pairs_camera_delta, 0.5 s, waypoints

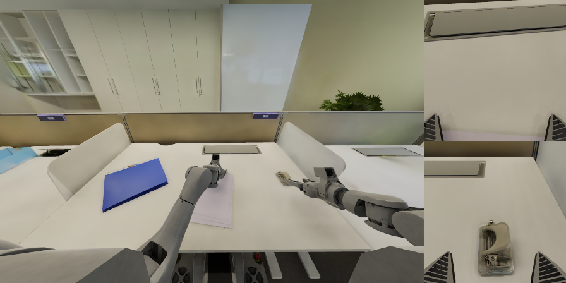R 447 210 641, 0 9 100, 100 0 0, 90. L 35 192 803, 13 17 98, 99 7 -14, 118. Base. Camera 582, 0 -87 -50

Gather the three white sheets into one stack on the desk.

R: position x=+0 y=+0 z=+0 rotation rx=+0.1 ry=+0.0 rz=+0.0 grip=-1 | L: position x=+4 y=-3 z=+5 rotation rx=-0.7 ry=+0.1 rz=+0.1 grip=+1 | base forward=+0 left=+0 turn_left=+0.0
